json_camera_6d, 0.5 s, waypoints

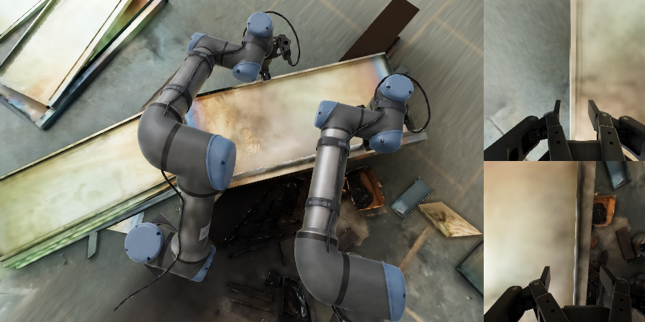R 387 -79 1210, -2 35 94, 28 90 -33, 71. L 77 -323 1346, 9 23 97, 25 93 -25, 40. Camera 1511, 0 -26 -97
{"right": {"position": [0.387, -0.079, 1.210], "rotation": [0.961, -0.250, 0.119, 0.275, 0.903, -0.331], "gripper": 0.071}, "left": {"position": [0.077, -0.323, 1.346], "rotation": [0.963, -0.268, -0.022, 0.254, 0.935, -0.247], "gripper": 0.040}}

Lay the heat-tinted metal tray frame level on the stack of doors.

{"right": {"position": [0.461, -0.068, 1.209], "rotation": [0.908, -0.132, 0.398, 0.245, 0.938, -0.247], "gripper": 0.070}, "left": {"position": [0.077, -0.323, 1.346], "rotation": [0.963, -0.268, -0.023, 0.254, 0.935, -0.246], "gripper": 0.040}}
